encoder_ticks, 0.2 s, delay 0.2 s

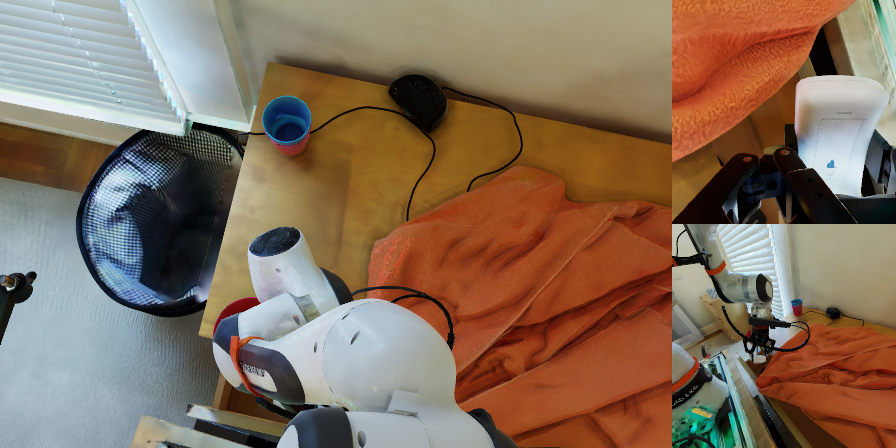R joints -46 21 57 -156 -36 123 -32, 207 29 19, -51 -35 -78, -86 29 43, 47. Camera 196 6 1338, 22 7 -97, 30 -95 0
1523,2287,2700,275,1643,3450,1686,47

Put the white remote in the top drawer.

1557,2279,2658,229,1545,3540,1789,8
